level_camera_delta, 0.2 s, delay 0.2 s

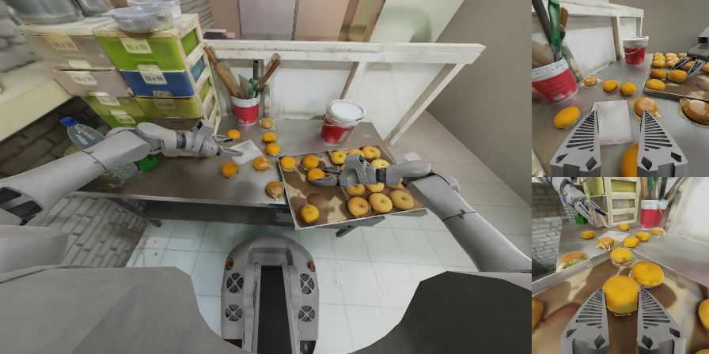R 251 579 432, -67 60 44, 55 1 84, 73. L -147 499 549, 67 56 49, 53 10 -84, 99. Base. Head 0 54. Camera 613, 0 81 59, 100 0 0

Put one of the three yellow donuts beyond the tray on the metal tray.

R499503503501500500499 L500500500500500500501 B500500500 E500499
